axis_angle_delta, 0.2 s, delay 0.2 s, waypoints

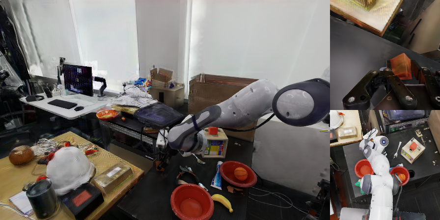R 797 136 41, 39 36 -85, 70 -72 1, 43. Camera 249 563 653, 70 -60 -38, -65 -76 0

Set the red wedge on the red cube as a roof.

position: -1.7 -6.2 8.8; rotation: 0.48 0.85 0.21 0.7; gripper: 0.3
